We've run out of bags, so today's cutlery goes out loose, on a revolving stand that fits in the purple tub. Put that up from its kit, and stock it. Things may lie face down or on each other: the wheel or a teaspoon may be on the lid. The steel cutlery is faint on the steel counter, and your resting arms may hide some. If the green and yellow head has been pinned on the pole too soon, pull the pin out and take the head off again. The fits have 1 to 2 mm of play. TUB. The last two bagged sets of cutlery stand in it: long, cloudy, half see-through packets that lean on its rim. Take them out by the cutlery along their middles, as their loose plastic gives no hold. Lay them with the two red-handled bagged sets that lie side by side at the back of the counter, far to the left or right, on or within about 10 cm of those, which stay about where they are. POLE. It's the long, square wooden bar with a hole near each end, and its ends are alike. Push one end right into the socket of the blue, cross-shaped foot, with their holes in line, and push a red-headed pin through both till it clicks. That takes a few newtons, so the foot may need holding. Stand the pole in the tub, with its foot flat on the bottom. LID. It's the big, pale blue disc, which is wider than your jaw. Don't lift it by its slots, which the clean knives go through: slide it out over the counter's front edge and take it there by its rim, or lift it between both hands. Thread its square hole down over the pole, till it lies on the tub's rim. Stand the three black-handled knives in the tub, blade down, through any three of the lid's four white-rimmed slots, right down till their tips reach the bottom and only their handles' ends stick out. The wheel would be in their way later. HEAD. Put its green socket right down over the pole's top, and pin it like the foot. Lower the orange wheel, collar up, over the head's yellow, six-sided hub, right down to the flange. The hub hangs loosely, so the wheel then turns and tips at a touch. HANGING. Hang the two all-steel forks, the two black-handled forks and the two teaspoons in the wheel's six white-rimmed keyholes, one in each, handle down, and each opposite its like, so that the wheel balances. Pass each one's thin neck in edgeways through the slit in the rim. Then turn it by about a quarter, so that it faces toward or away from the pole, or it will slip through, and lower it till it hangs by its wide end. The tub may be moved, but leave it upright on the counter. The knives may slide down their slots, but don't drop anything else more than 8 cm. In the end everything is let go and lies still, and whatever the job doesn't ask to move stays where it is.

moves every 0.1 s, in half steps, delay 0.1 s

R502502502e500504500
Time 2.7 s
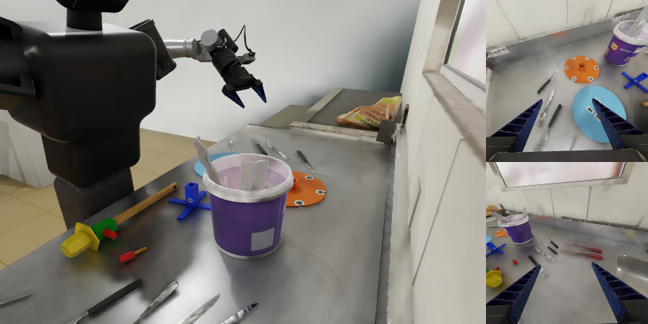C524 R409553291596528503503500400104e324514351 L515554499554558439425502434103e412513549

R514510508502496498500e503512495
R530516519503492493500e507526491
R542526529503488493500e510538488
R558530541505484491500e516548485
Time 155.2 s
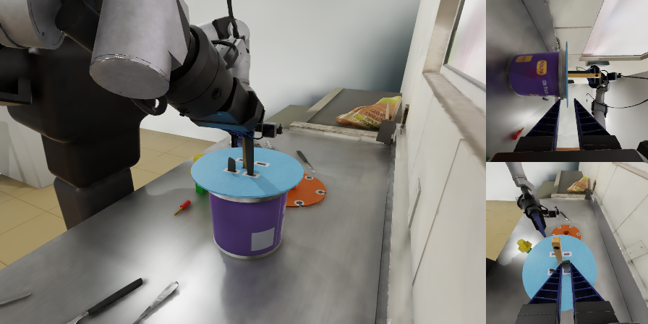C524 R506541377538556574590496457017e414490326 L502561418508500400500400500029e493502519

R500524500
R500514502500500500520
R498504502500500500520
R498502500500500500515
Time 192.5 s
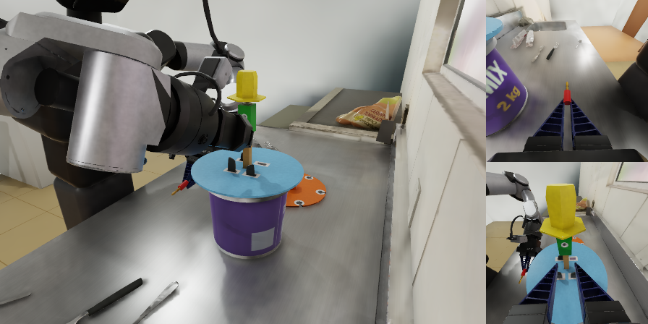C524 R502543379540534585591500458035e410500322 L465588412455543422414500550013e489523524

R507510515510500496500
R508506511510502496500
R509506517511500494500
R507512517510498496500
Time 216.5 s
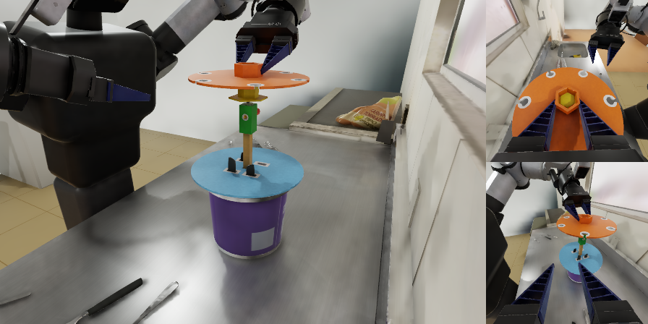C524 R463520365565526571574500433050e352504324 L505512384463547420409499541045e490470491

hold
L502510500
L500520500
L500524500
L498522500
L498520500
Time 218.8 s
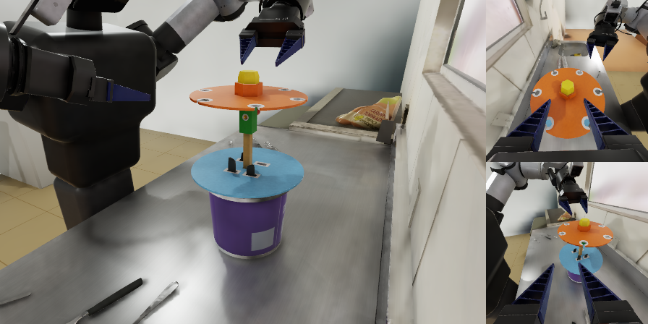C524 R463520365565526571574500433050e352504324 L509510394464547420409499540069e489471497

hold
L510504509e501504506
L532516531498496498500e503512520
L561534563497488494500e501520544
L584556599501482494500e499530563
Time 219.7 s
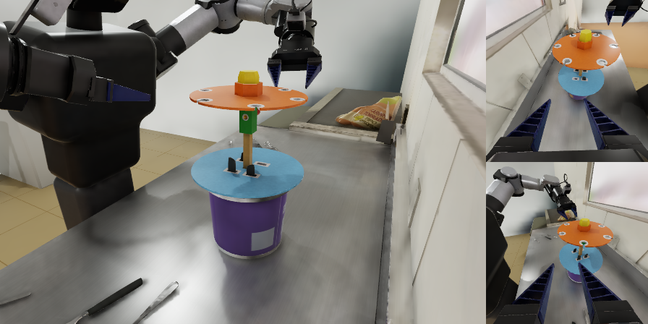C524 R463520365565526571574500433050e352504324 L533529428483550415403506523069e486481517

L528642726510470498500e440556601
L488648731512472500500e425554596
L454646729517472503500e411548586
L417638715517474505500e401544576
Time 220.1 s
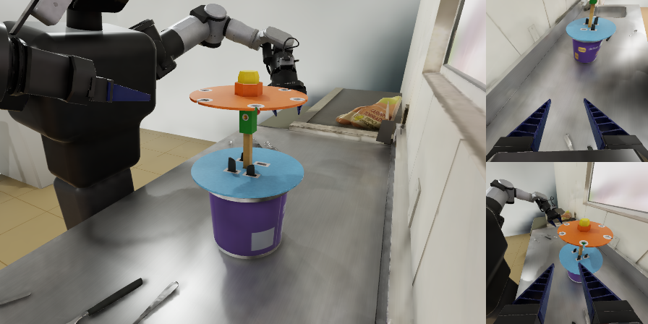C524 R463520365565526571574500433050e352504324 L536559476502558418400508503069e473493537

L388626689514478508500e397542562
L372610666512480510500e398532546
L367594638510482509500e402524533
L371574611510484509500e410516521
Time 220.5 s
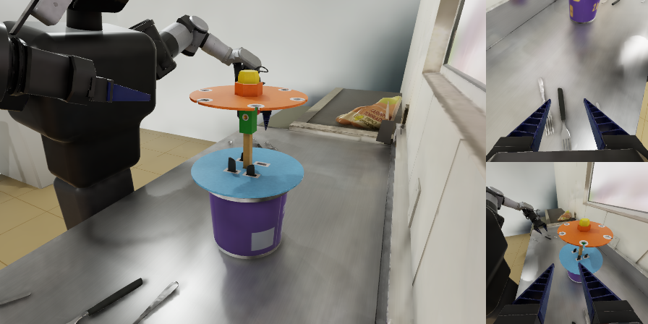C524 R463520365565526571574500433050e352504324 L513585515511566426401504488069e452501549

L386556582507488507500e425510513
L413536551505492505500e446506505
L448520529503496504500e468502503
L481508509e488502500
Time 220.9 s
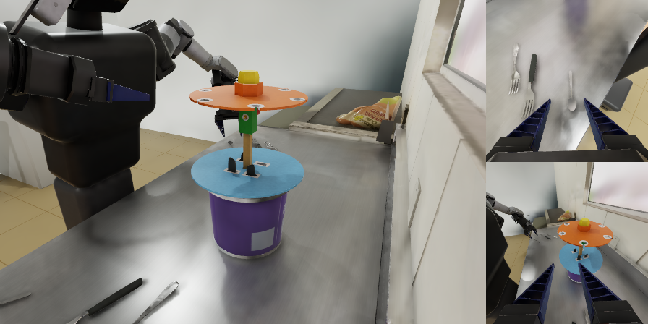C524 R463520365565526571574500433050e352504324 L492595531514570430402500481069e438503552

L496502503
hold
hold
hold
L498510502500500500471
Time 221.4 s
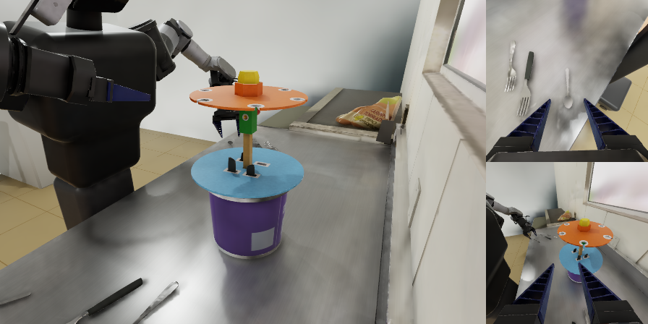C524 R463520365565526571574500433050e352504324 L490596531514570430402500481069e437504552

L498520502500500500471
L498524502502498500483
L499524504
L498518500
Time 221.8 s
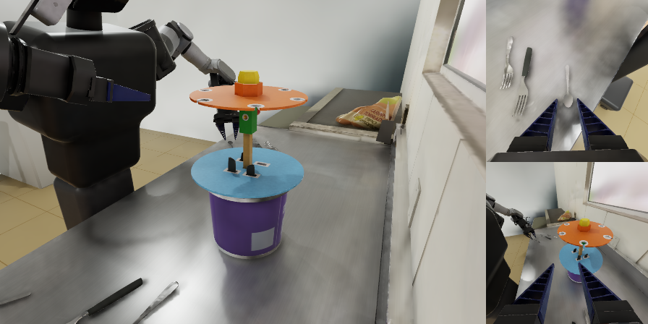C524 R463520365565526571574500433050e352504324 L490600532514571431402500480040e438505552

L500514502
L500510502
L500508502
L500504502500500500460
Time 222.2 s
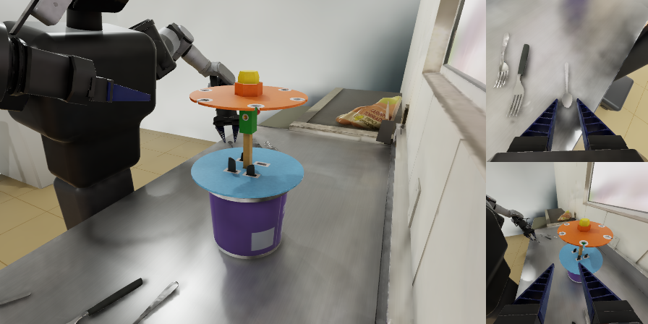C524 R463520365565526571574500433050e352504324 L490602532514571431402500480040e438507552

L500502502500500500460
L500500500500500500475
L500500500500500500480
L500500500500500500480
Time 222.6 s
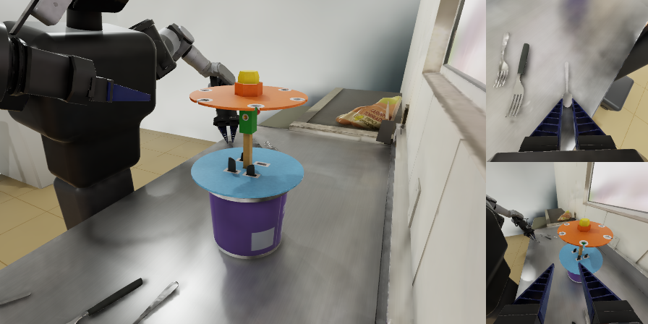C524 R463520365565526571574500433050e352504324 L490603532514571431402500480020e438507552

L500500500500500500480
L500476500
L500450500
L500440500
L500440498
L500464498
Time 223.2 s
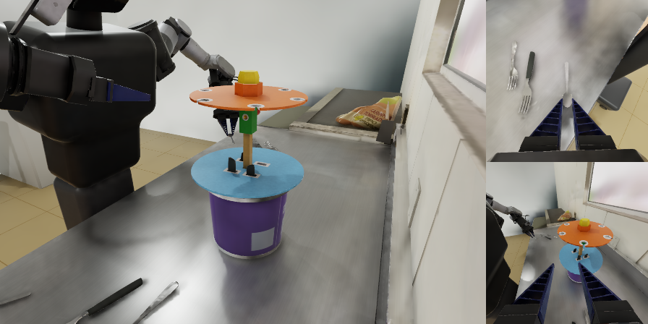C524 R463520365565526571574500433050e352504324 L490593532514571431402500480020e436502552

L498490498
hold
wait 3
L509498492502506498490e510500500
L536496472507524491490e530502499
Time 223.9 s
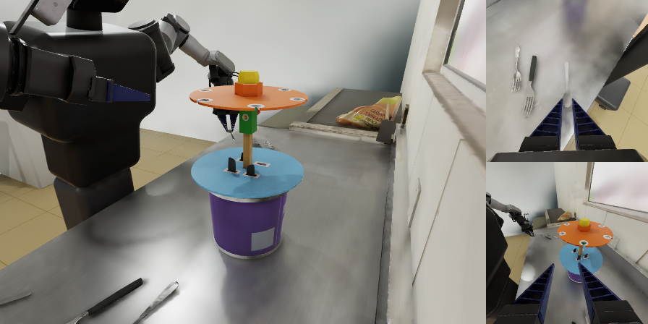C524 R463520365565526571574500433050e352504324 L490590532514571431402500481020e437499551

L573492441513546480490e560502496
L610480406517568467490e583500490
L632464378521584454490e602494479
L651440347524594439490e610482465
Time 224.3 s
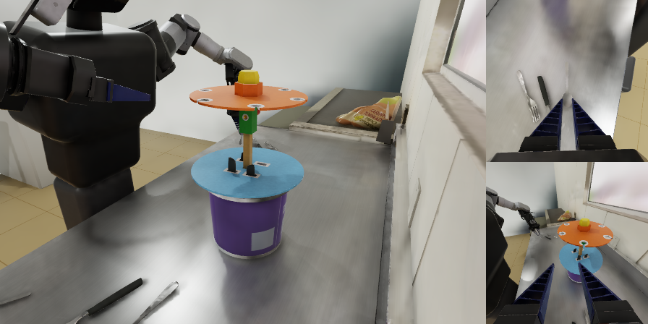C524 R463520365565526571574500433050e352504324 L506588518501577437404518521020e449498549

L652416318526602429490e613470448
L644384287527608418490e608458433
L622354264525608409490e596448419
L585330244522606405490e578440412
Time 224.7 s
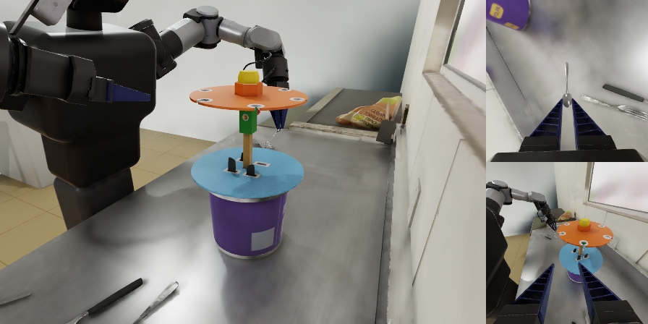C524 R463520365565526571574500433050e352504324 L538569479506589454466545583020e472491537

L537320242519600408490e559432407
L494314251513592409490e537430408
L457334280510580417490e519436418
L431362319507568432490e508446430
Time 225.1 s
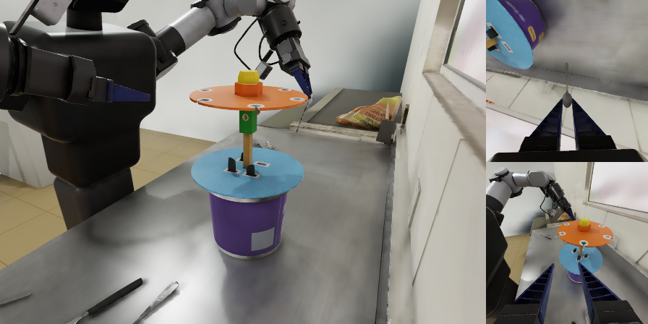C524 R463520365565526571574500433050e352504324 L544532427534581453555524580020e483478519

L431398368504550451490e501460447
L454442423503528471490e499476468
L481478471502512488490e500490486
L495496495
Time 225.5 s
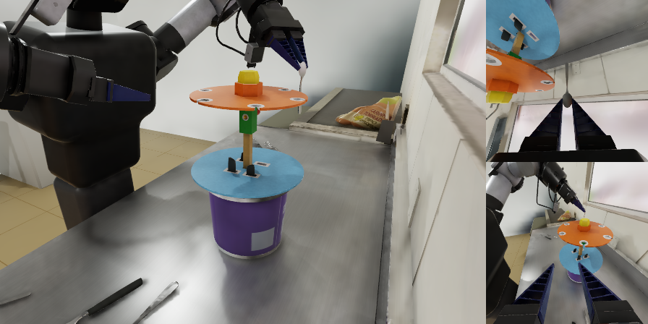C524 R463520365565526571574500433050e352504324 L533515403541571443580501560020e484471509

hold
hold
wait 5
L495506495
L490510491
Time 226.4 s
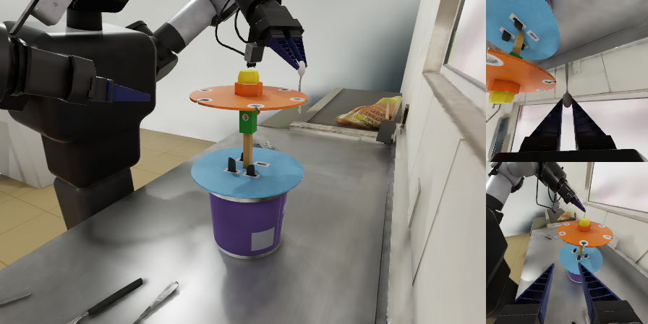C524 R463520365565526571574500433050e352504324 L532514403542571443581500559020e484471509

L488512492
L488512492500500502490
L488510492
L488508492
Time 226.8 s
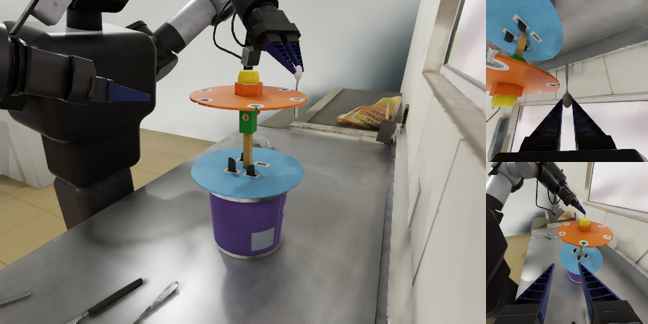C524 R463520365565526571574500433050e352504324 L530516401541571443580501559020e484470508

L491506493
L491504493
L491502493
L490502491
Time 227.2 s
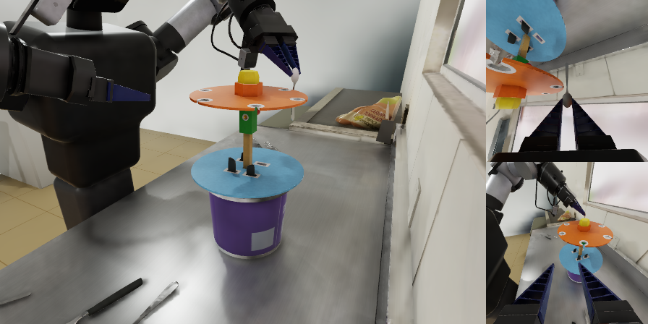C524 R463520365565526571574500433050e352504324 L529517400541571443580501559020e484470507

L493500493
L493500493
L493500495
L491500495
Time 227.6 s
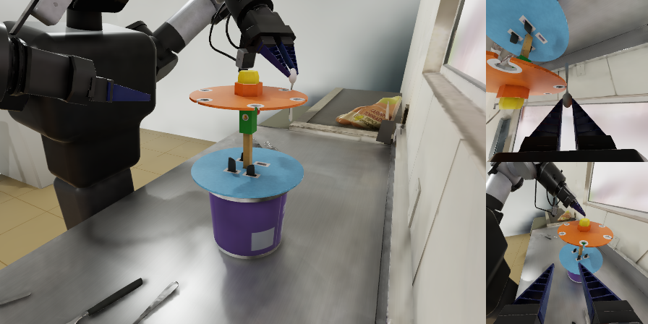C524 R463520365565526571574500433050e352504324 L527517399541571443580501559020e484469506

L491500495
L491500493
L495500495
L495500497
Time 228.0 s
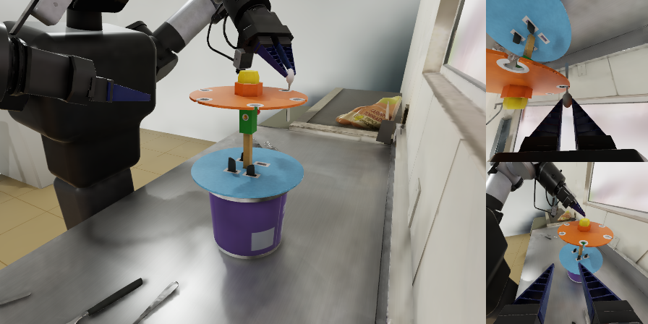C524 R463520365565526571574500433050e352504324 L526517398541571443581501559020e484469506

L493500495
L493500493
L493500495
L493500495
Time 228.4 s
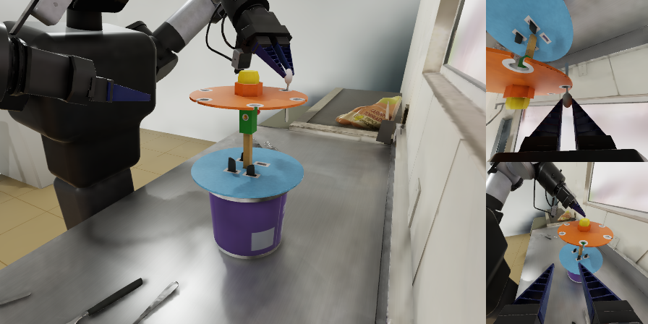C524 R463520365565526571574500433050e352504324 L525517397541571443581501559020e484468505

L493500497
L496500499
hold
hold
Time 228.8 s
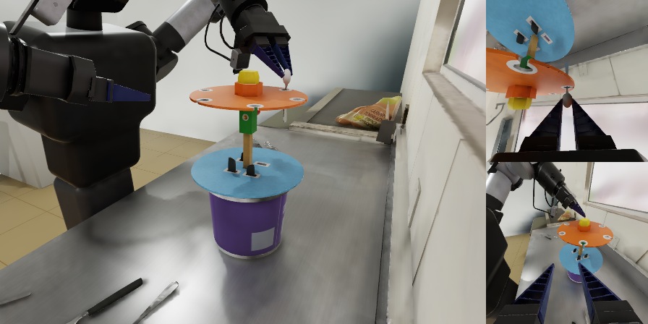C524 R463520365565526571574500433050e352504324 L524517397541571443581501559020e484468506

hold
L491500508500514500490
L483500517500528500490
L492502514498518502490
L490502512498518502490
L483500517498528500490
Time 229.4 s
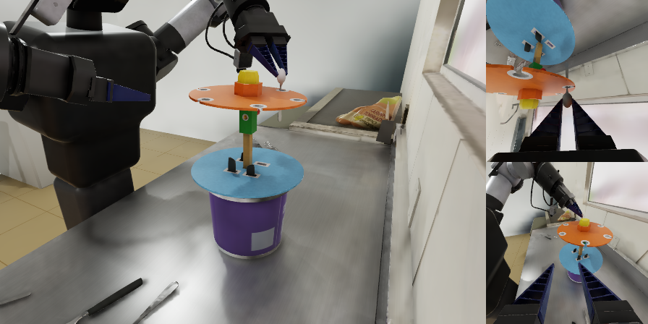C524 R463520365565526571574500433050e352504324 L521518399532571437589500546020e484472511

L494500513498516500490
L491500510498516502490
L480500514500528500490
L494502513500516500490
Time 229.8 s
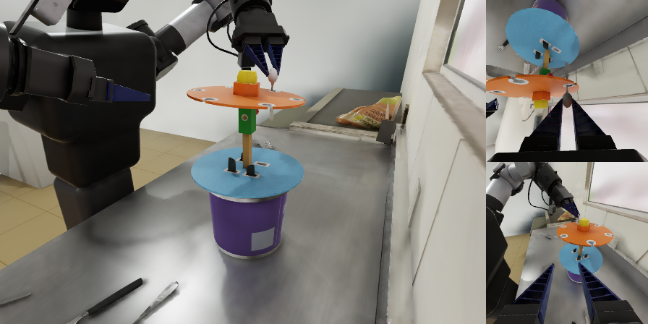C524 R463520365565526571574500433050e352504324 L517518402520571432596500529020e484475515

L491504510498516502490
L480506512498526502490
L492506512500516502490
L490506510500516500490
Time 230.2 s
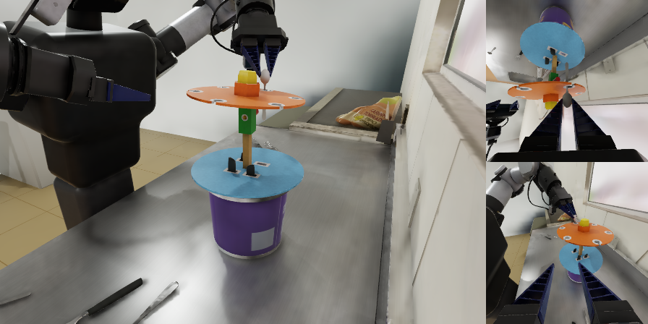C524 R463520365565526571574500433050e352504324 L514518404509571430599501513020e484478517

L479508510500526500490
L487508508500516502490
L489508506500516502490
L479510506500528500490
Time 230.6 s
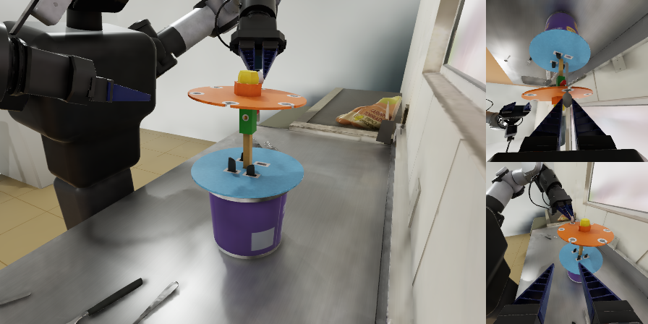C524 R463520365565526571574500433050e352504324 L510520406498571430600500498020e485479518

L489508504500518502490
L498502502498504502520
L502500500498500500520
L502500502500500500516
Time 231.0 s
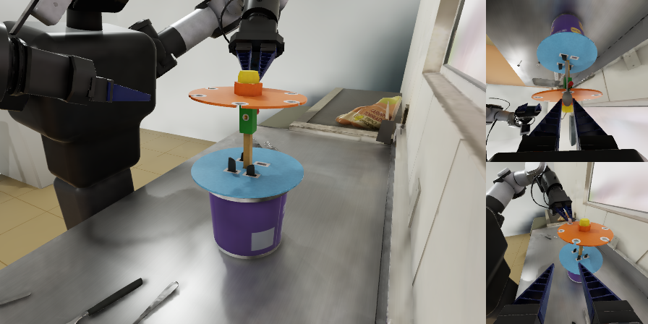C524 R463520365565526571574500433050e352504324 L507521407491571430599501487030e486480517

hold
hold
hold
hold
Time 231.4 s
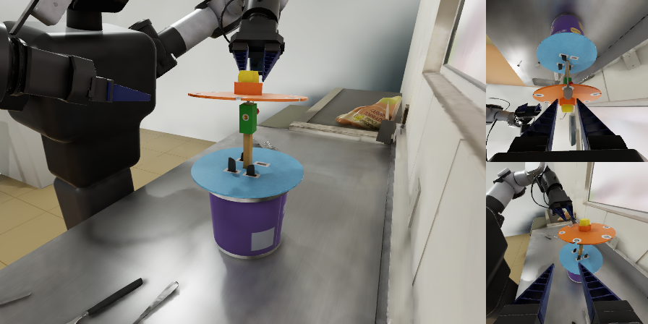C524 R463520365565526571574500433050e352504324 L507521407491571430599501487039e486480517

L502468514
L503438528
L507418531
L507420531
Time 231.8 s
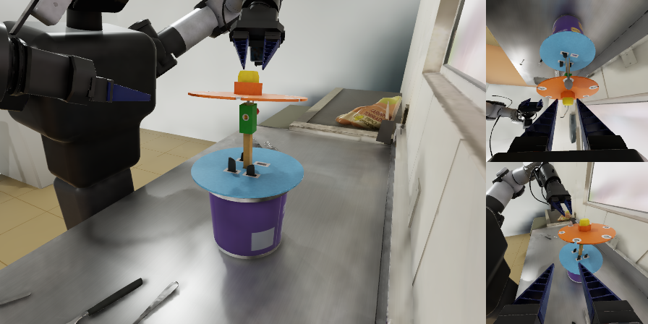C524 R463520365565526571574500433050e352504324 L508513411490571431599501487039e485479518

L507452517
L505484503
hold
hold
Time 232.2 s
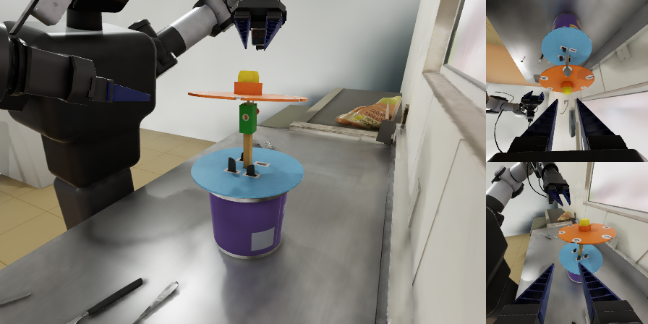C524 R463520365565526571574500433050e352504324 L508505414491571430599501487039e484478518

R499508494500502500500e496504503
R496530474498506500500e489506506
R489564447494510503500e481508509
R479594422493514507500e474510515
R458622410490516510500e467510520
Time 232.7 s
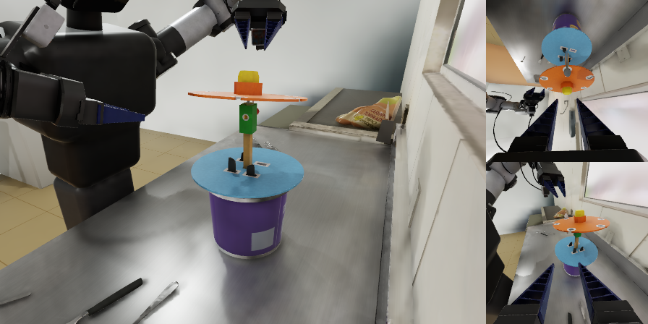C524 R461529358568529567570498429050e349505326 L508505414490571430599501487039e484478518

R433646404486518515500e458506527
R403660407487518518500e455500532
R374664416486516523500e454494538
R346660431482512527500e454486540
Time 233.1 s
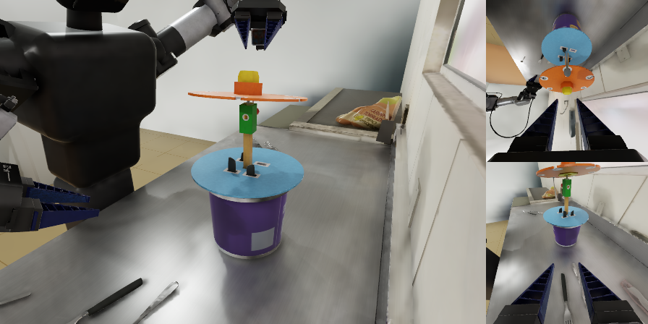C524 R445559338572543555562496422050e340506332 L508505414491571430599501487039e484478518

R327644448482508527500e459478544
R320622468487508529500e465474543
R325598485489506528500e470472540
R345572498492502524500e477474532
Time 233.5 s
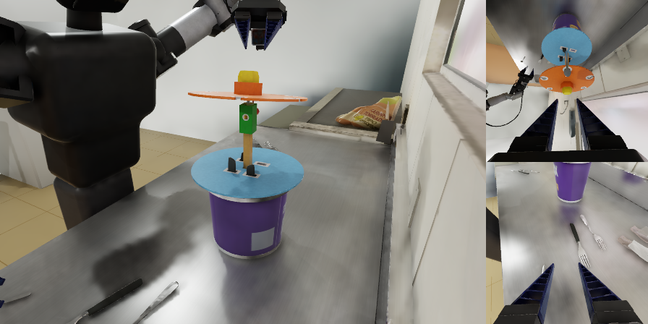C524 R410587328564562544559496419050e332502340 L508505414491571430599501487039e484478518

R379548502495500519500e486480523
R426526504496500513500e492486514
R472508503e497494507
R496500501
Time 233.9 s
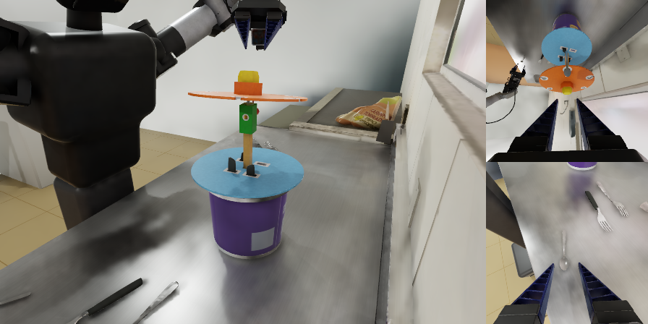C524 R389596329557571541559500419050e329498345 L508505414491571430599501487039e484478518

hold
hold
hold
R501510504500500500490
R501522508500500500490
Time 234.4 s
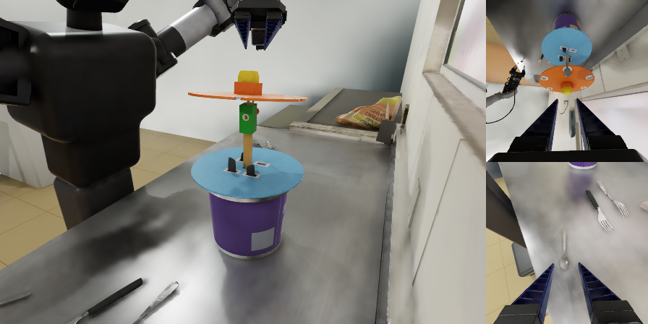C524 R389596329557571541559500419048e329498345 L508505414491571430599501487039e484478518

R502526510502500500494
R503524508
R502520502
R500516500
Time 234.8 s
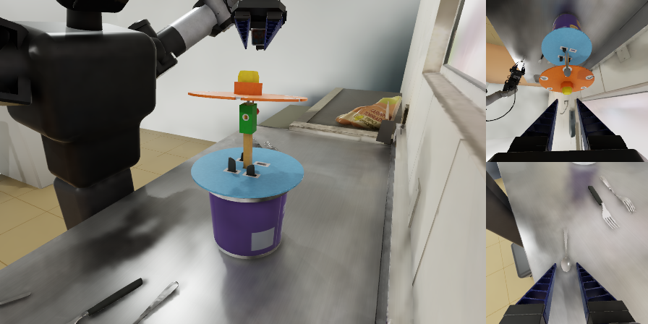C524 R389601330557571542559500419041e330501344 L508505414491571430599501487039e484478518

R500510500
R500508500
R500504500500500500460
R500502498500500500460
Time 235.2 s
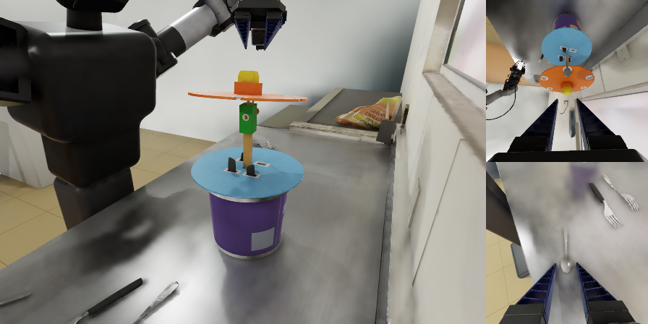C524 R389603330557571542559500419034e330502343 L508505414491571430599501487039e484478518

R500502498498500500475
R500500500500500500481
R498500500500500500481
R498502500500500500481
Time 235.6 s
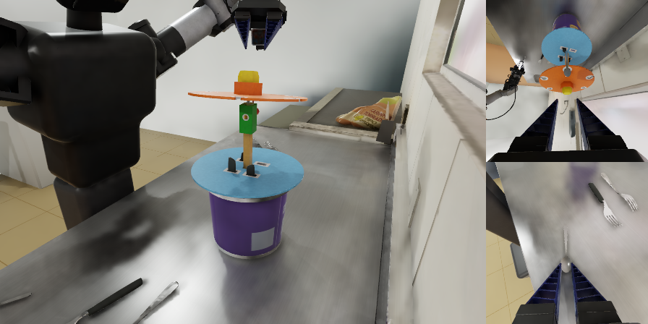C524 R390603330557571541559500419021e330501344 L508505414491571430599501487039e484478518

R500476500
R498450500
R500440500
R502440500
R502464502
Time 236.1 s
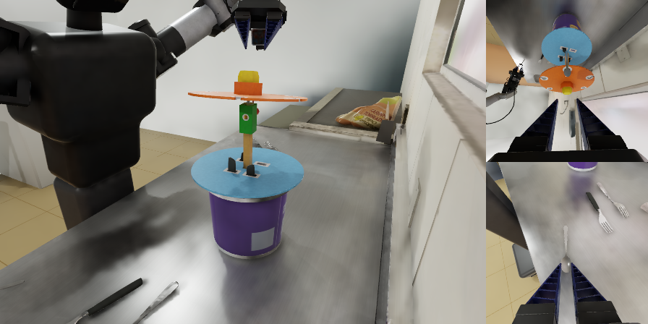C524 R389595330557571541559500419021e329497346 L508505414491571430599501487039e484478518

R500490502
hold
hold
R510498498498494498490e503500493
R535496490489478498490e516504477
